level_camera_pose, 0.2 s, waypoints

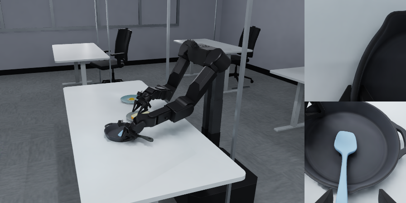R -104 680 1666, -58 61 -54, -76 -17 63, 44. L -176 775 1466, -67 74 3, -23 -25 94, 8. Camera 796, 0 34 94, 100 0 0
R474670667442561446424483563044 L456694616433574503477475594008

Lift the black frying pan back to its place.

R475670666443561446424484562045 L455693616432573502477475594000
